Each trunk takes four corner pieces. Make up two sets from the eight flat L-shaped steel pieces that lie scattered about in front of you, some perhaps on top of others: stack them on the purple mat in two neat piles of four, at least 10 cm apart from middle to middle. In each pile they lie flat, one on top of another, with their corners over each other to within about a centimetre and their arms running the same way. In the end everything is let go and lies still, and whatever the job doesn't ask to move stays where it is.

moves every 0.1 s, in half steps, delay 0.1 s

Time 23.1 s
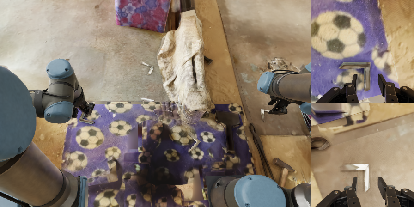C563 R655710354501600499518501598044 L434713339498600493402499520045

L483462535503504500500
L468462564504508499500
L446470608506514497500
L437482624506516497500
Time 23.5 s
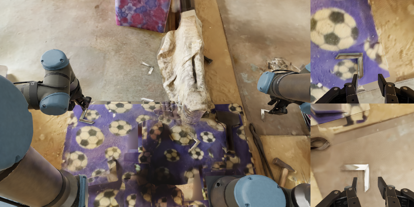C563 R655710354501600499518501598044 L429706349498600495403499524045

L429496639506518497500
L431500638504518499500
L429506639504518499500
L429508639506518500500
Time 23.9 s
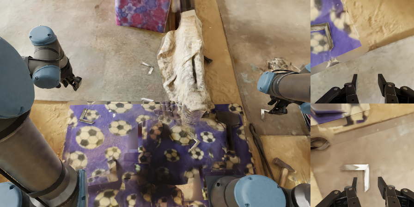C563 R655710354501600499518501598044 L416705375499600499406499535045

L431514638507518499500
L431516638506518497500
L439518620506516497500
L445518603504514499500
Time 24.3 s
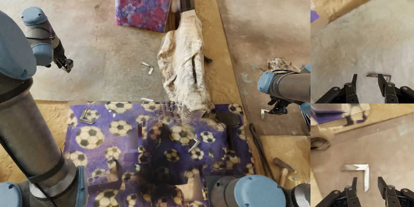C563 R655710354501600499518501598044 L402708402500600504412498547045

L467516568503510500500
L476512546500506500500
L492508518
L494506508
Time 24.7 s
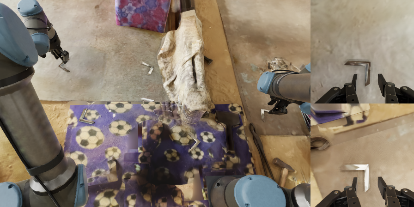C563 R655710354501600499518501598044 L398709410500600505413498550045

L500504500
hold
hold
L503514500500504500489
L503524500501508501489
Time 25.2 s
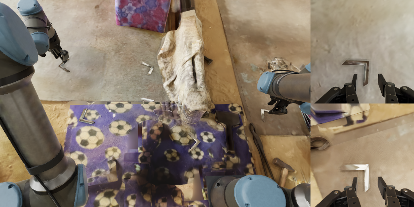C563 R655710354501600499518501598044 L398710410500600505414498550044

L504530499501508501480
L503530497500506500490
L503522497500502500491
L501516499
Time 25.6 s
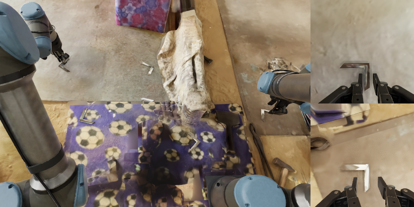C563 R655710354501600499518501598044 L399715410500600505416497554024

L501508499
L501506499
L501504499500500500494
L501504499500500500494
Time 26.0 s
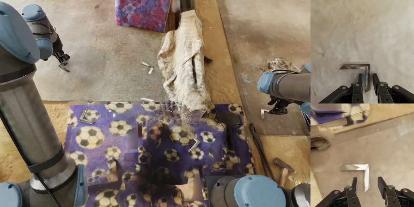C563 R655710354501600499518501598044 L399715410500600506416497554024

L500502497500500500488
L500500500499500499494
L500500500499500499483
L499500501500500500488
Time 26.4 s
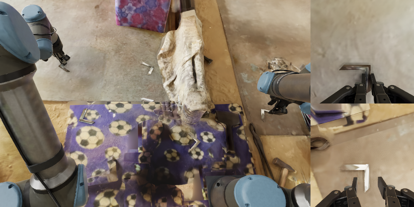C563 R655710354501600499518501598044 L399716410500600505416498554012

L499488501500500500489
L499474499500500500489
L500474500
L500484503
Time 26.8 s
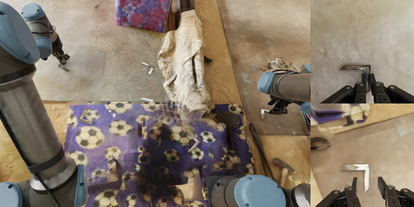C563 R655710354501600499518501598044 L399713410500600505416497554011

hold
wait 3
L507488496500504500490
L515478489500510500490
L550468469500530500490
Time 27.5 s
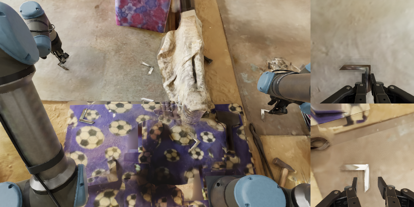C563 R655710354501600499518501598044 L400711410500600505417497556011

L578466449500548500490
L611466429501568501490
L622470420503576500490
L633476415503580500490
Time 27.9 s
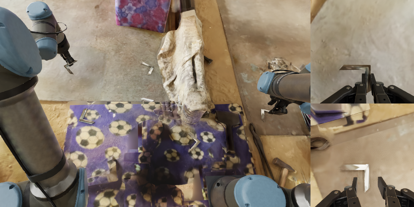C563 R655710354501600499518501598044 L421704396503600506449497586011

L632480413501578499490
L635484413500578500490
L633486412501580499490
L635490411503580500490
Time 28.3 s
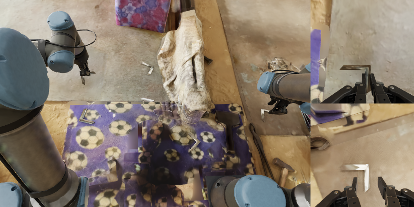C563 R655710354501600499518501598044 L442701383505600504490496599011

L633492412503580500490
L633494412501580501490
L633496412501580501490
L632500410503580503490
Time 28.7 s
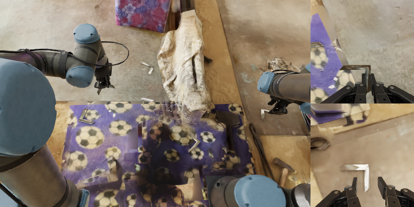C563 R655710354501600499518501598044 L467700367507600503541495591011

L632502410504578502490
L631502412504580502490
L633502412503580500490
L633506412501580501490
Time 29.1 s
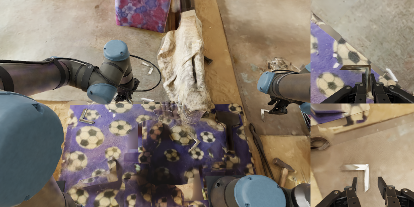C563 R655710354501600499518501598044 L491700350507600502580493559011

L633508412503578503490
L631512412503578503490
L632512413503580503490
L632514413503580503490
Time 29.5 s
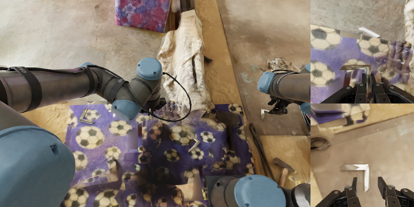C563 R655710354501600499518501598044 L519701332506600500600494506011

L632516413503580503490
L631518412503578503490
L631520412504580504490
L619518420504572504490
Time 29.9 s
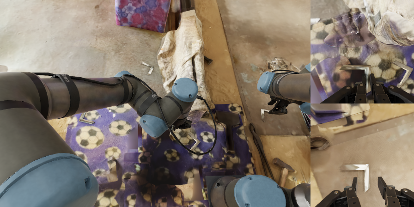C563 R655710354501600499518501598044 L543704317504600500590496457011

L606518429503566503490
L572514451501544501490
L547512466501530501490
L519508485501512501490
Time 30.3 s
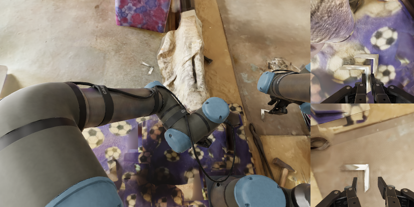C563 R655710354501600499518501598044 L556705308504600500576497435011

L507506493
L500504500
L500504500
L500504500
L499504499
hold
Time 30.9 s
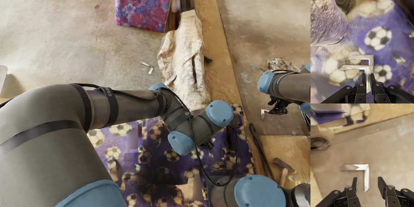C563 R655710354501600499518501598044 L557706308503600500574498433011

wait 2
L507510499497500503490
L514520501
L523528501494500505490
L523530501496500504490
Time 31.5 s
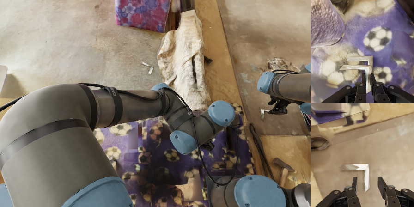C563 R655710354501600499518501598044 L559710308501600498574498433011

L518526500
L510522499499500501490
L506512500
L503508500
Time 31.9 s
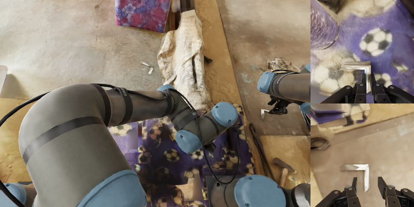C563 R655710354501600499518501598044 L561713308500600497574498433011

L500502500500500500533
L500500500499500499533
L500500500500500500533
L500500500500500500522
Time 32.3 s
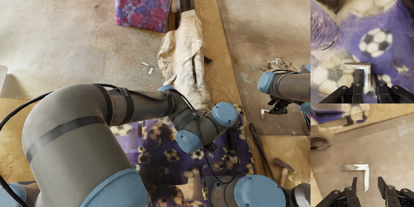C563 R655710354501600499518501598044 L561714308500600496574498433034

L500500500500500500510
hold
hold
hold
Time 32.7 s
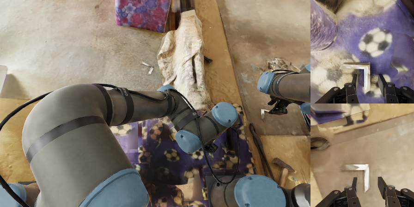C563 R655710354501600499518501598044 L561714308500600496574498433044

hold
R500512500500498500489 L499488501
R500524500500498500489 L499476501
R500530497500498500479 L474456510500508500500
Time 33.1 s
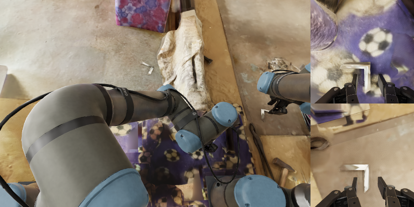C563 R656713354501600499518501598034 L560712308499600496574498433044

R500528497500500500489 L452444522501516499500
R500520497499500501490 L413436544501528499500
R500514500 L395436557501534499500
R500508500 L381442577501538499500
